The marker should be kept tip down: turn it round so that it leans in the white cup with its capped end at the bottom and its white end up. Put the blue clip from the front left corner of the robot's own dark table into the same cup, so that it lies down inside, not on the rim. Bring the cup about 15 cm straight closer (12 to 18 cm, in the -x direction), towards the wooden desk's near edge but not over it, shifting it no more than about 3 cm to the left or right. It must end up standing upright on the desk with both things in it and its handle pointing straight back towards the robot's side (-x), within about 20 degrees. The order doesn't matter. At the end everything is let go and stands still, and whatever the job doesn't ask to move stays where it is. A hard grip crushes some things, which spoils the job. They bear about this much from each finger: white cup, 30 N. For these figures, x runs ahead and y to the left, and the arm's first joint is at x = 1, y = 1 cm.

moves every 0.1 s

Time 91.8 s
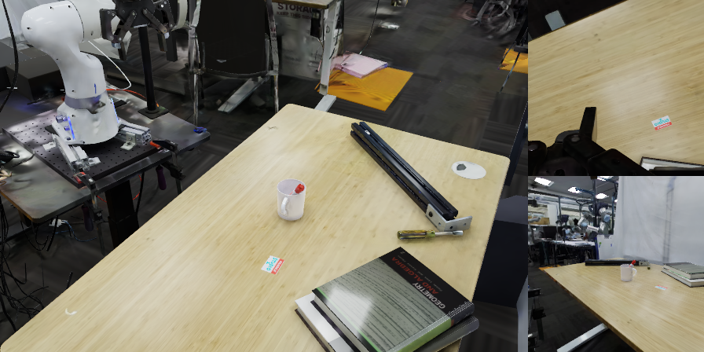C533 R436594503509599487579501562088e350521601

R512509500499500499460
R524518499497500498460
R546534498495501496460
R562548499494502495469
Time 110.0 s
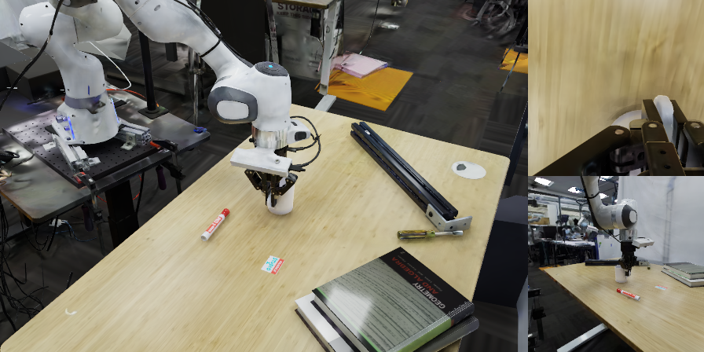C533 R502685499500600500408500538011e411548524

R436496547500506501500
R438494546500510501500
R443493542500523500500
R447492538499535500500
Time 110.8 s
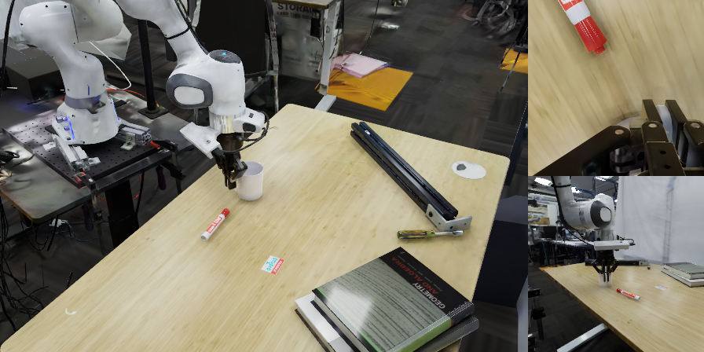C533 R477685518500600500448500585011e404533537

R488493527500552500500
R490494528500552500500
R494495528500552500500
R496495528500552500500
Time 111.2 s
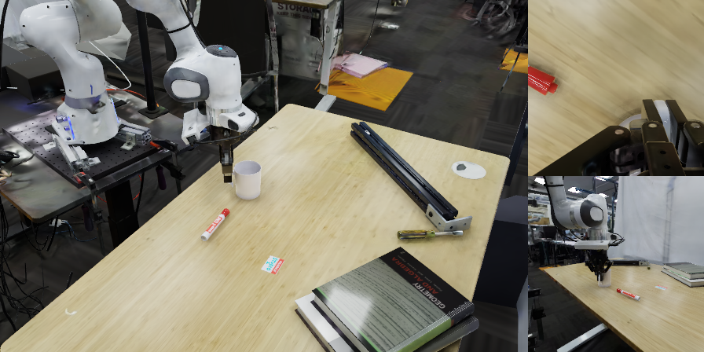C533 R475685525500600500498500600011e406530544

R499496527500552501500
R502496527501552501500
R505497524501550500500
R506497523501548500500
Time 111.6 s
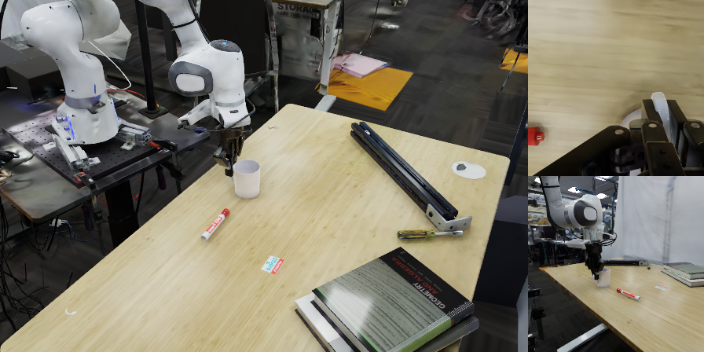C533 R476684531500600500543500590011e409528550

R504498518501538500500
R502499515501529501500
R500500510501517501500
R498500508501510501500
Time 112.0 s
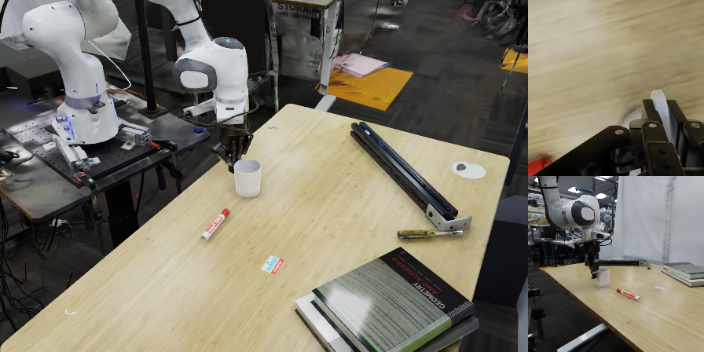C533 R479684534501600499571500571011e411528553

R497500506501505501518
R497500506501503501518
R497500506502502501516
R497500506502501501506
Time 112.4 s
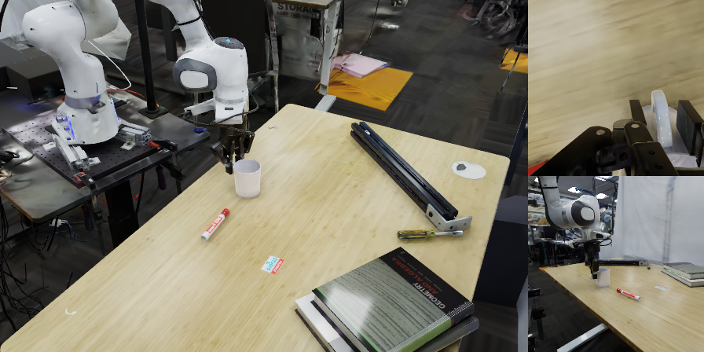C533 R479684534501600499573500568030e411528553

R497500506
R497500505
R497500504
R497499502
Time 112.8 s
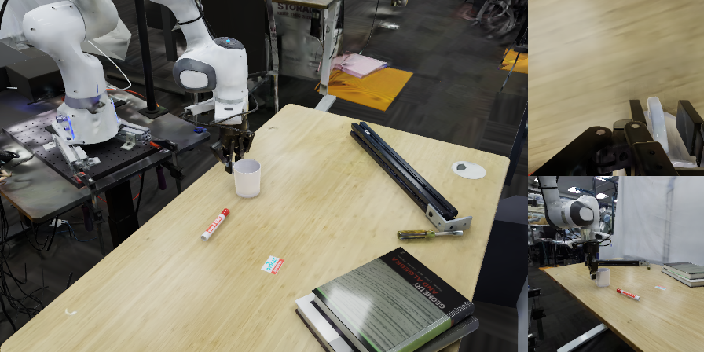C533 R478684535500600500574500567029e411528554

R498499501
hold
hold
R492488505
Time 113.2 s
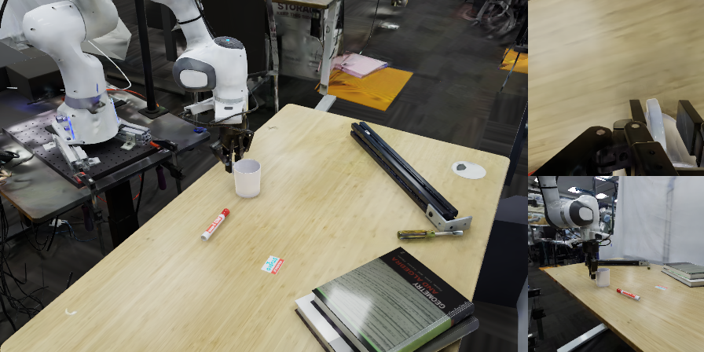C533 R478684536500600500573500568029e411528554

R485477511
R477469531500494501514
R470464548499488502514
R468470566499480503512
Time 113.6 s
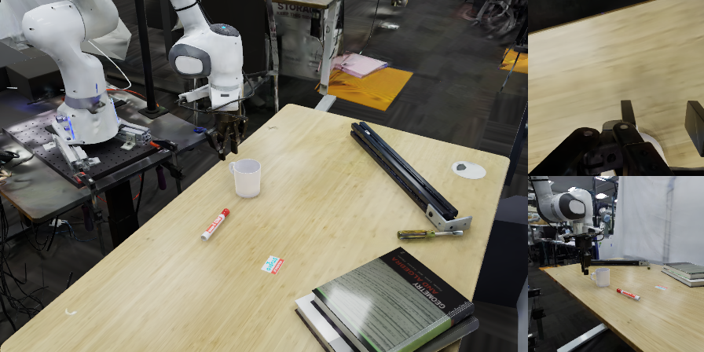C533 R473677546499600502568499573043e404522562

R468477575499475503500
R469485578498473503500
R470490579499472502500
R470496577499474501500
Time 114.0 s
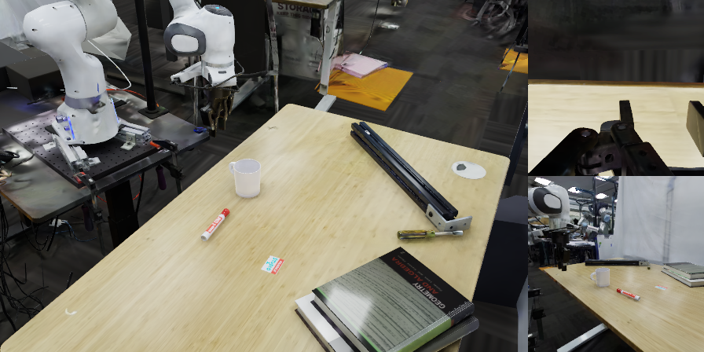C533 R464673572494600502545501589044e396518575

R471500576499475499500
R470506574499478497500
R471510574499480495500
R474513568500483493500
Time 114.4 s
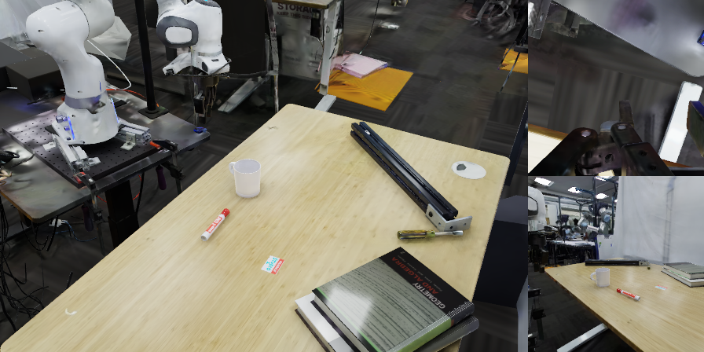C533 R452675594493600500522502597044e392517583

R476514564501487492500
R484512551501490493500
R491510541502493495500
R499507530504497496500
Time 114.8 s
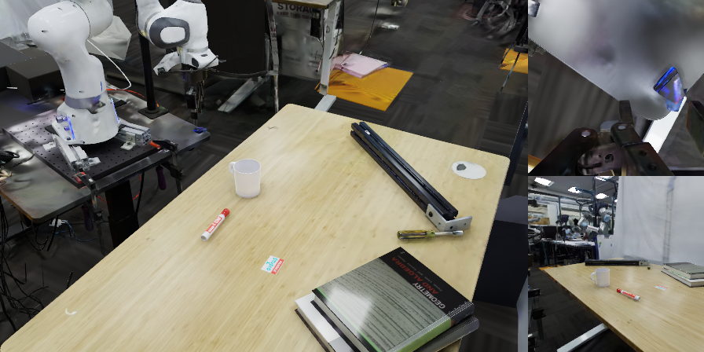C533 R445678606497600496510504599044e391517586

R504505523504500497500
R507503518504501497500
R508502516504501498500
R509501515504501498500
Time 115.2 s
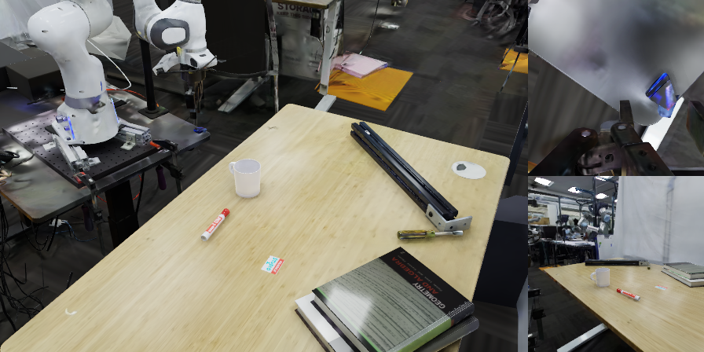C533 R444679608498600496510504599044e393517585

R509501515504501498500
R508501513504501498500
R506501510503500499500
R504501506
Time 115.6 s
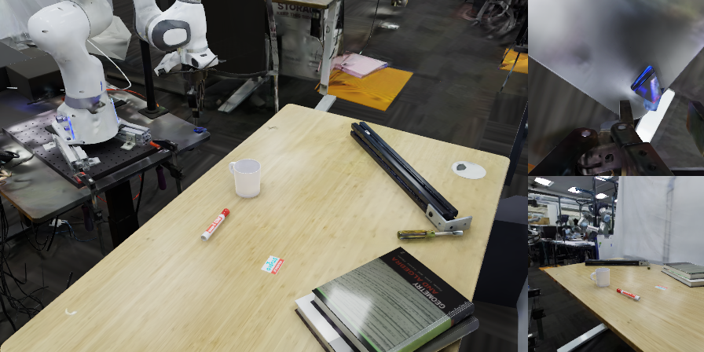C533 R446679611500600500511500599044e395518584

R502500503
hold
hold
hold
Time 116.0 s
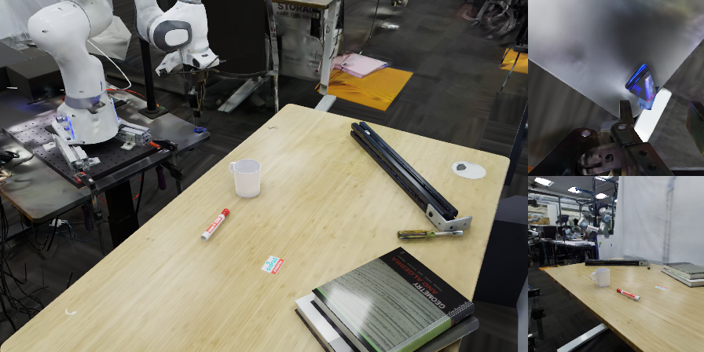C533 R446680612500600501510499599044e396518584

R499499498
R500499498
R500499498
R500499498
R500499498
R500499498
R500502498499507500500
R500505498499514500500
R500510499499526500500
R500515501500535500500
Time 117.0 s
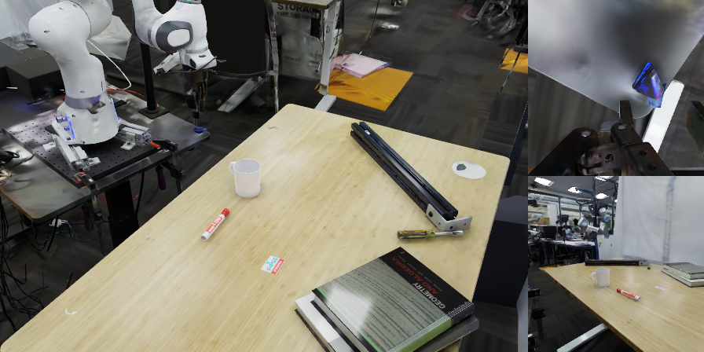C533 R446680610501600498526501596044e398518583

R499521504502540501500
R499526506502541501500
R497531505502530502500
R496535504502519502500
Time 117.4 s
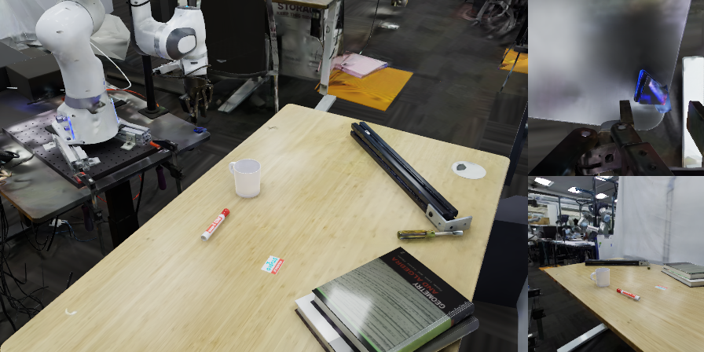C533 R446685610502600499558500581044e405521582

R497533503501510503500
R498530501501506503500
R500523501500503502500
R501516501
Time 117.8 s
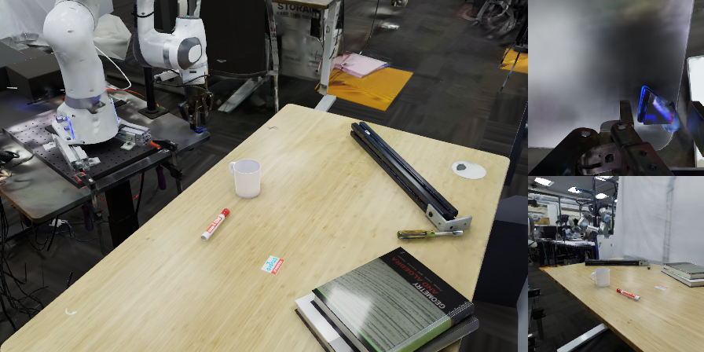C533 R445691611501600500563500577044e414526584

R500511500
R500507500
R499506499
R499506498
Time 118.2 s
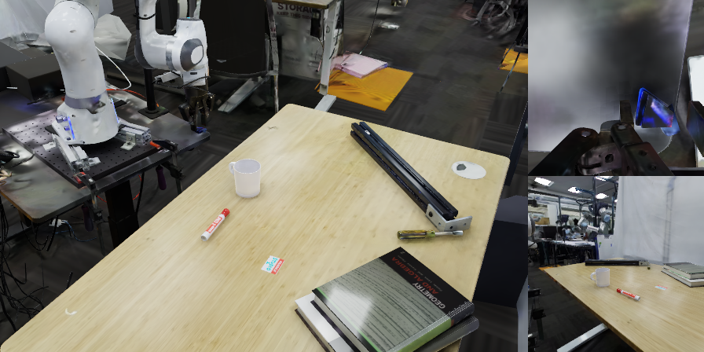C533 R446692611501600499563500577044e415527584

R499505499
R499504500
R500503500
hold
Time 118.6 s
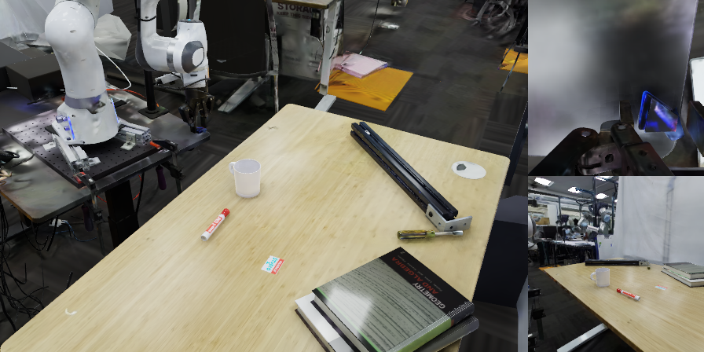C533 R445694611500600499564500577044e417528585

hold
hold
hold
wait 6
R500498500500500500460
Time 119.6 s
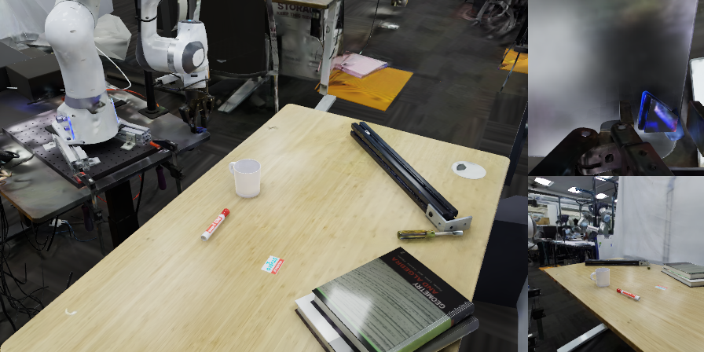C533 R445694611500600500564500577042e418528585

R500498500501500500460
R500498500501500500460
R500498500500500500469
R499499500500500500478
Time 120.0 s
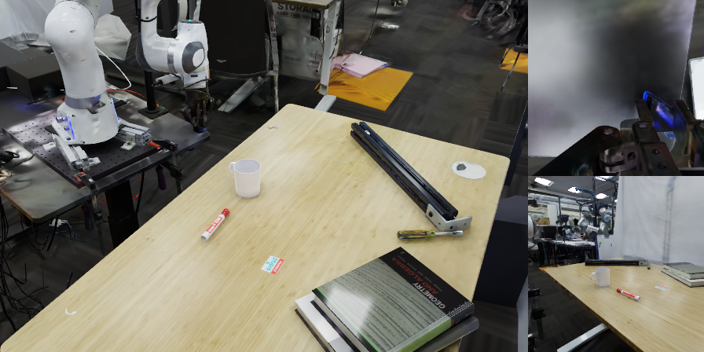C533 R446694611500600500564500577022e417528584

R499499500500500500478
R503484502499500503478
R506470503498500505490
R516450489496504507490e437467488
R523434472494507508490e415462505
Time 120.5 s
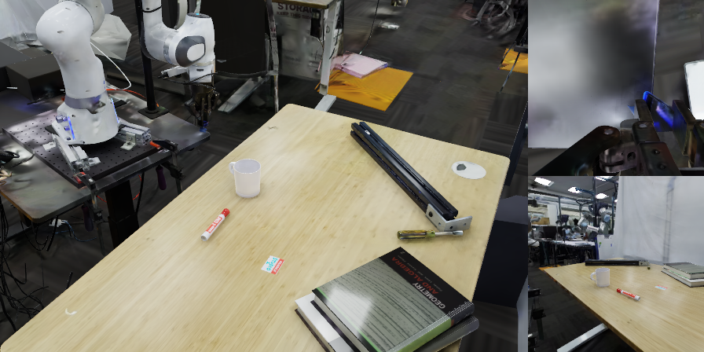C533 R450688614497600501566501575022e412525581

R529436445494514506490e416466511
R533440427496519503490e426473513
R536448417498523500490e444481506
R538459415499524498490
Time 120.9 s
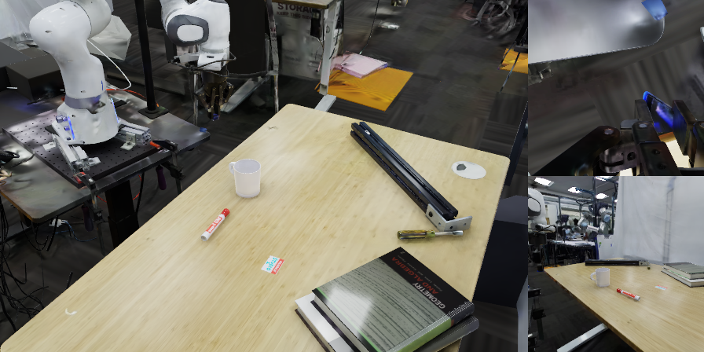C533 R460675597495600499578505563022e396518581

R535474418500523498490
R534484422501523499490
R534492423502522500490
R536498423503522501490
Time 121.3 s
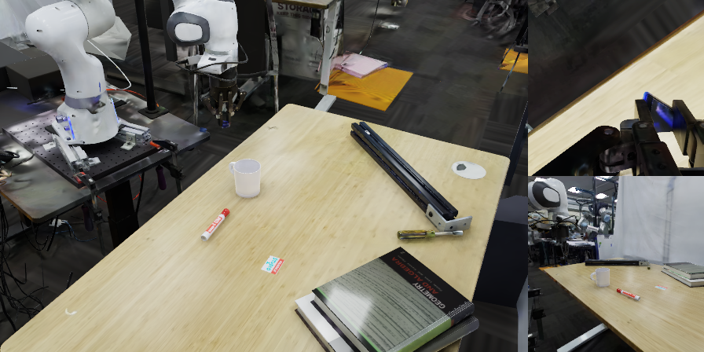C533 R470667569500600498591501541022e392517578

R537505422503520501490
R537510420502520502490
R535514425502518502490
R533516430502518503490e536522451
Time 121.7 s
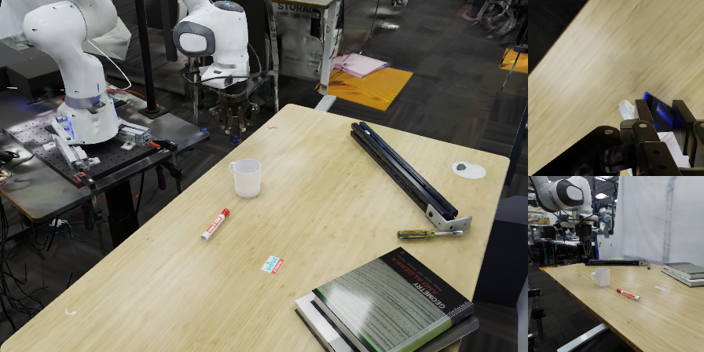C533 R481665541503600499598498518022e399519567

R527515448502514503490e530520459
R522514463502511503490
R516511483502507503490
R511509496501504503490
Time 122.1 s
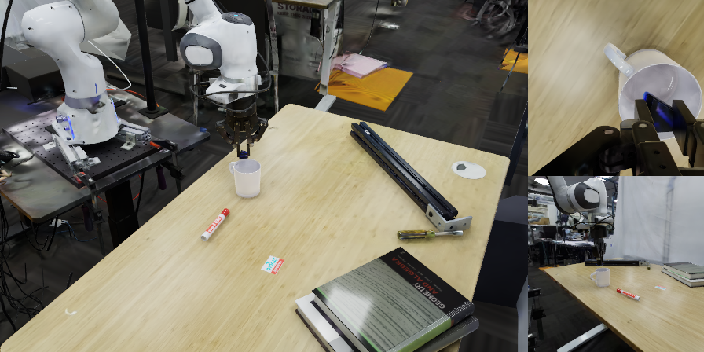C533 R486668528503600499600497508022e404523559

R507507503501502503490
R504505504501501504490
R502505504501501504490
R502505503501501503490
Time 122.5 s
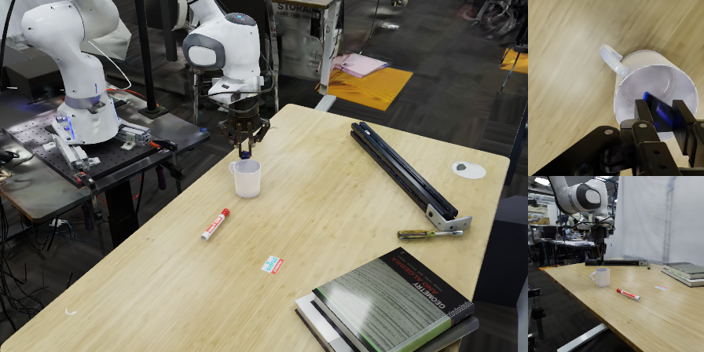C533 R487668528502600500600498507022e405524558

R502505502
R502505501
R501503501
hold
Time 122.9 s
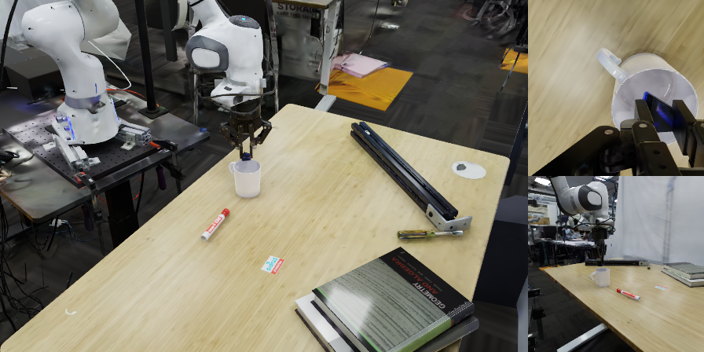C533 R487669529500600501600500507021e406525557

hold
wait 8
R500509495
R501519490
R501530490
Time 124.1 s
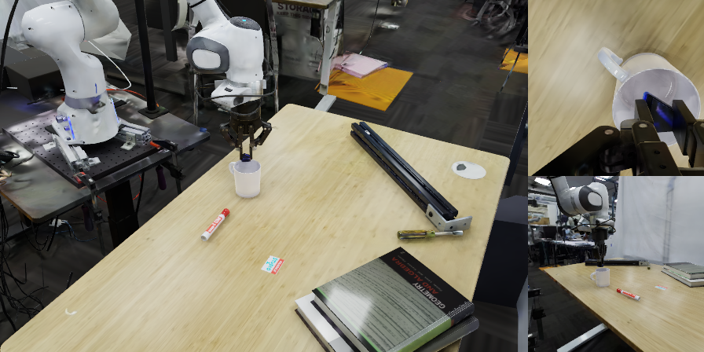C533 R487671528499600500600501507021e407525556

R503540492
R506540495
R508536497
R508525497
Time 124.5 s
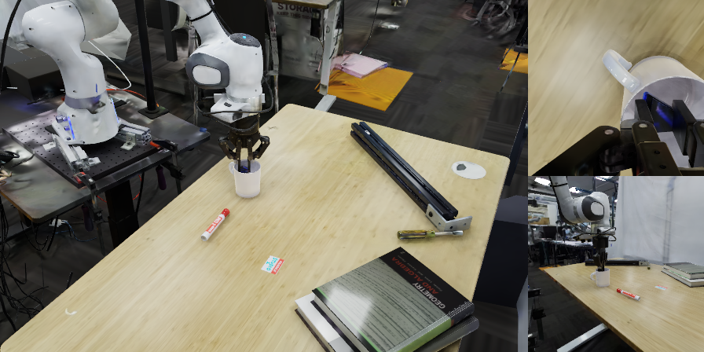C533 R486680528498600501600502507021e412529552

R508515496
R508508496
R507505496
R507505497499500498514
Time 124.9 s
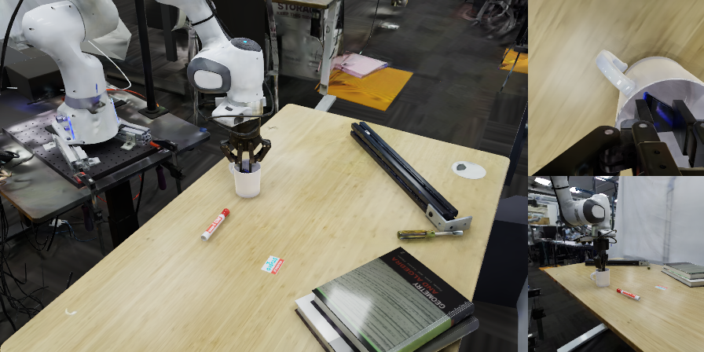C533 R487681527499600501600501507021e413531550

R505505498499500498505
R503505499500500499505
R501503499
hold
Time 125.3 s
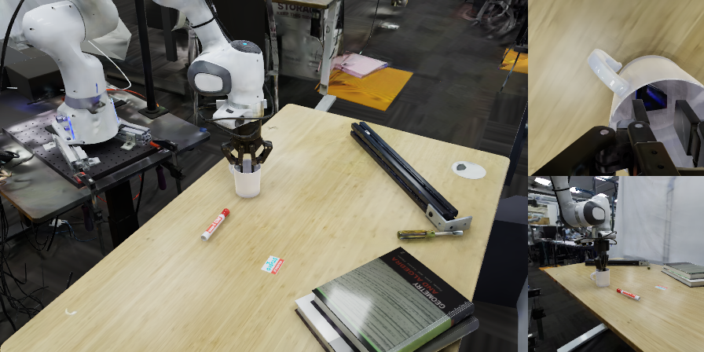C533 R488683527500600500600500507026e414531550

hold
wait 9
R498493500
R498487501
R496476501
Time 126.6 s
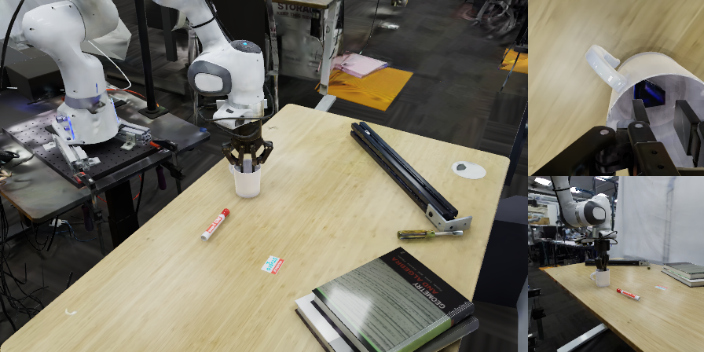C533 R488682526501600500600499507026e414531550

R495466502
R491457503
R487450504
R478456490505505502500
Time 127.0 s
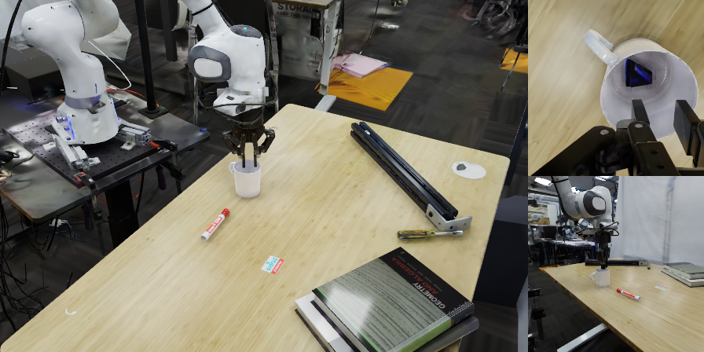C533 R490673525501600499600499507026e409527553

R470464475509510501500
R461481454515516501500
R457495440519520500500
R459510434520521498518
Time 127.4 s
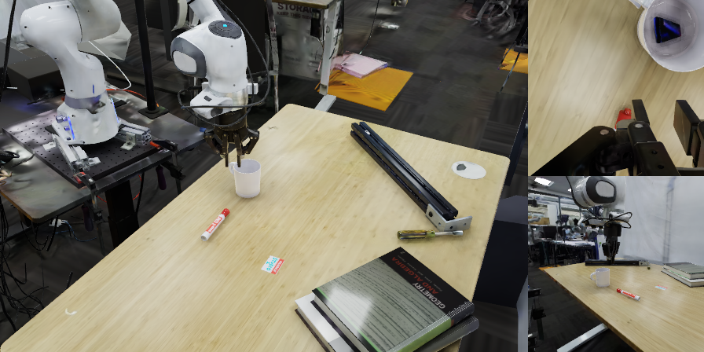C533 R478665509502599511599499489027e401525551

R466521432521521497518
R472532435520520496515
R478540437520519495505
R483541444519516495500
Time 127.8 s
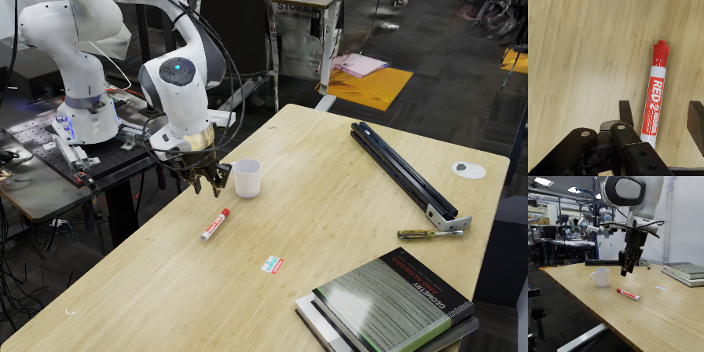C533 R465673488510596526595499468044e399531537

R487539449517514495500
R495530462514511495500
R501522473511508496500
R507512487508504497500
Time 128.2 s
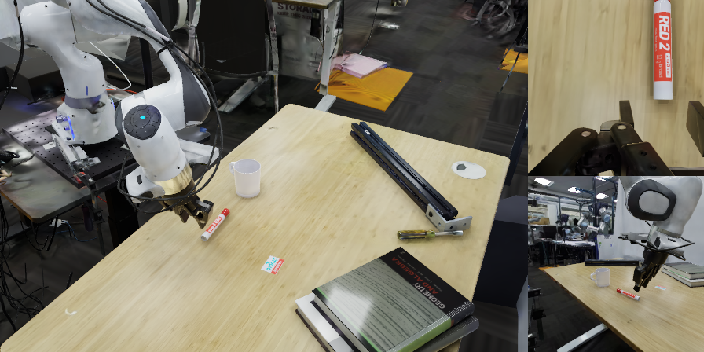C533 R459682475516593534590500457044e398540524

R510504497506502497500
R510500503504501498500
R509498505504500498500e507502501
R507498506504500498500
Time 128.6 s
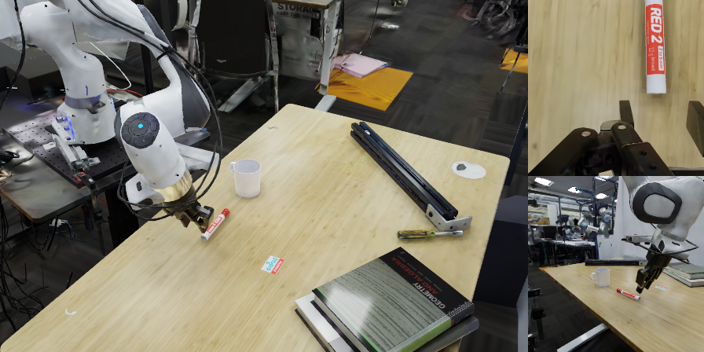C533 R460683473517592536590500456044e399542522

R506498506503500498500
R504499503
R502500502
hold
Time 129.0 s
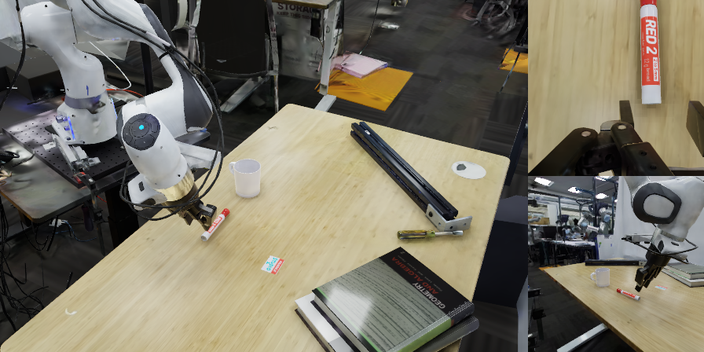C533 R462682475519591538590500456044e400542523

hold
hold
hold
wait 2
R503511504500499500500
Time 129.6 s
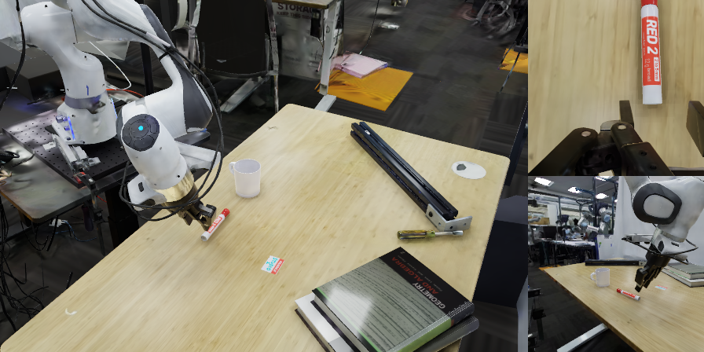C533 R462683475519591538590500456044e400543523

R505521508
R507529510500498500500
R509533509
R508529506
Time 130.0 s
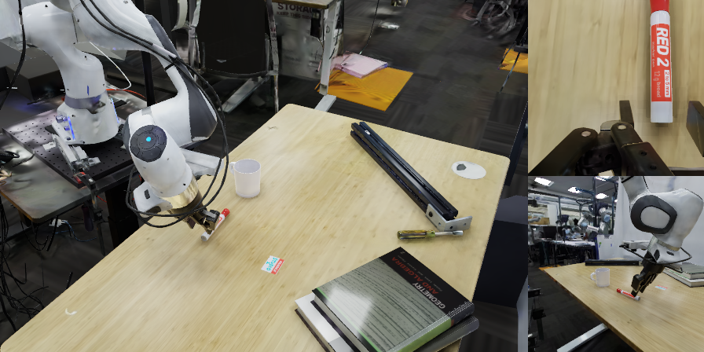C533 R463690479517590541591502458044e402546521

R507523503
R506513499
R505506496
R504502495
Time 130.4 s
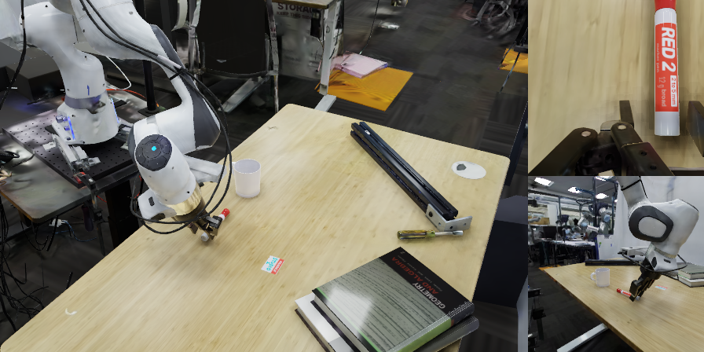C533 R464694480517590541591502459044e404548519

R504501495
R503501496
R503501498
R502501500
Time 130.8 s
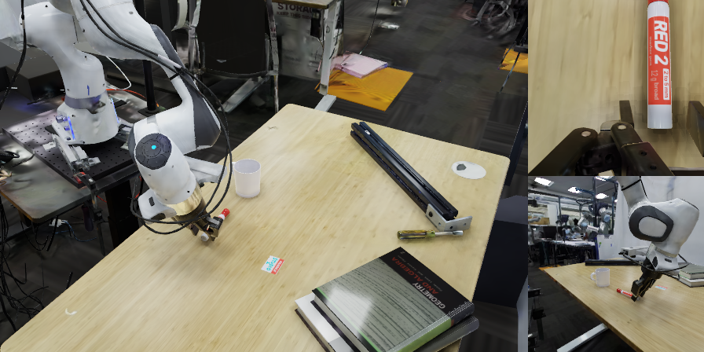C533 R464694479518590539591500458044e404549519

R501501502
R499501502
R498500502
R498499502
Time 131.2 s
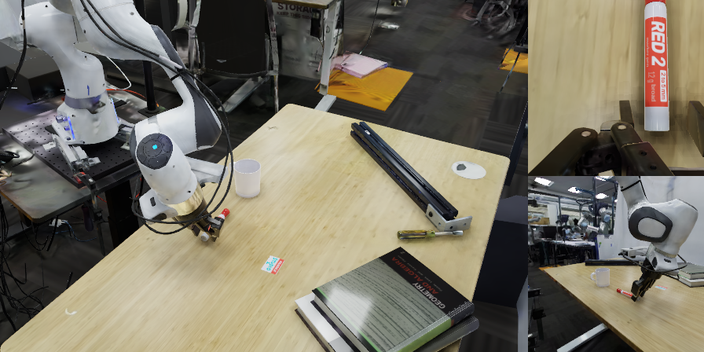C533 R465694479518591538591500458044e404549519

R498499502
R498499501
R499498501
R499498500
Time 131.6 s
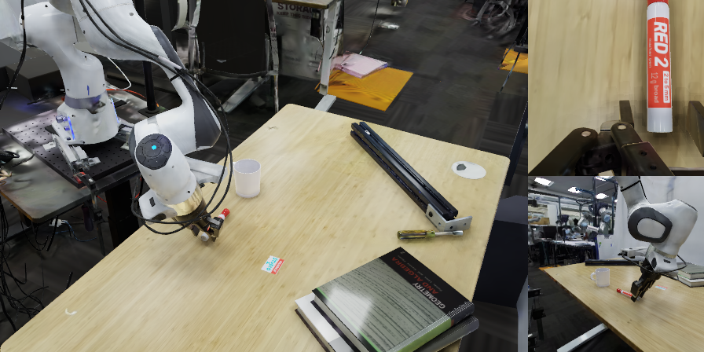C533 R464695479518590539591500458044e404549519

R499498500
R499498500
R500498500
R500498501500499501460
R500498501500499501460
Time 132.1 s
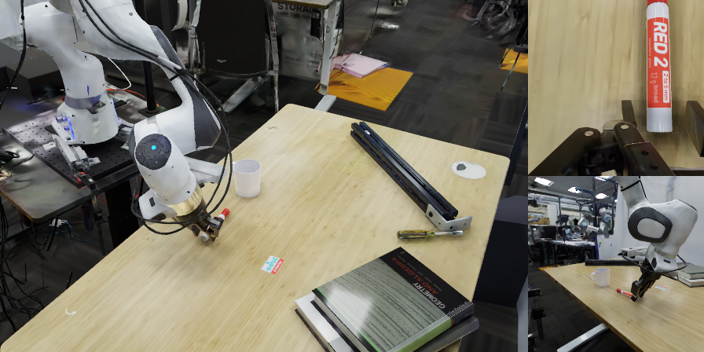C533 R465694479518590539591500458036e403549519

R499498500500499501460
R499498500500500501469
R499499500500500501479
R499499501500500501483
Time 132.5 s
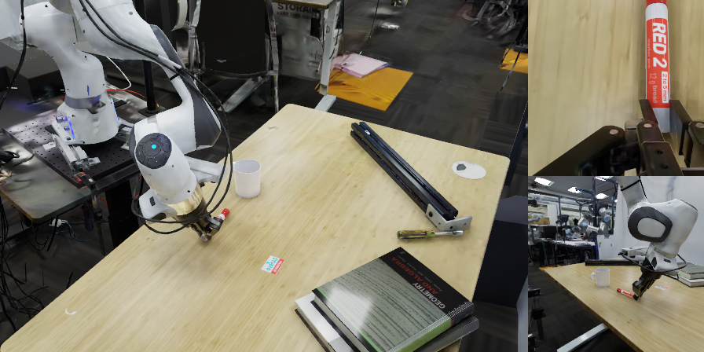C533 R465694479518591538591500458017e403549519

R498484501496500503483
R498469500492500505483
R500443505483500509490
R501423510475501513490
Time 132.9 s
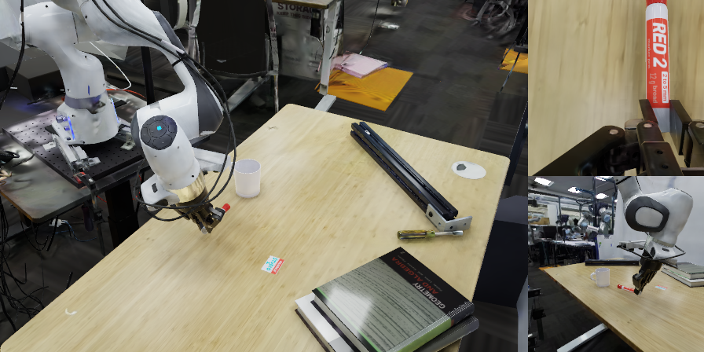C533 R466686478514594531591500458017e403542526

R507413527466502517490
R510412540462502519490
R507436539470502513490
R508450542472503511490
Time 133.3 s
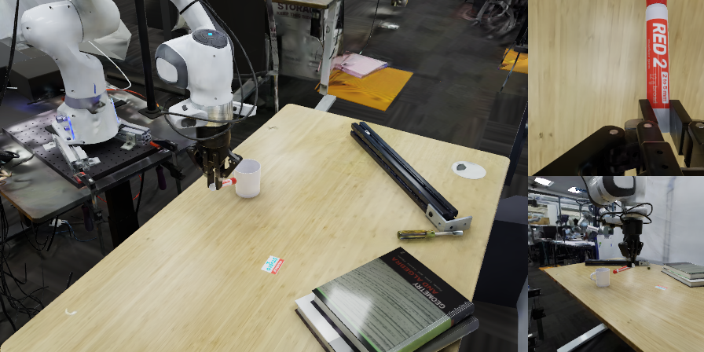C533 R471662489497600498591502459017e402525550

R502469527478504508490
R506469529474504511490
R507476522479503508490
R513477530477503510490
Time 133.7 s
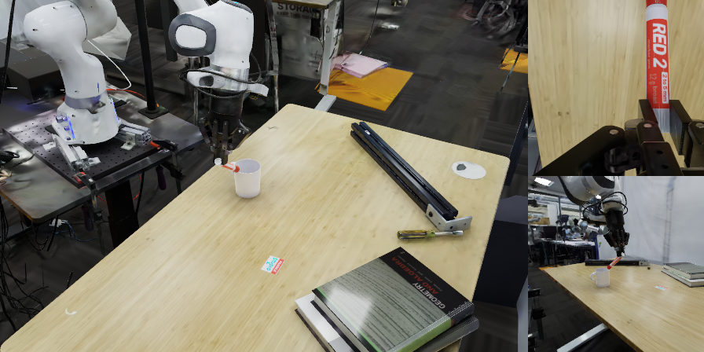C533 R474654499487596475590501457017e399521561

R517479536475504512490
R516483532477504511490
R518487526481503508490
R514491509487502505490
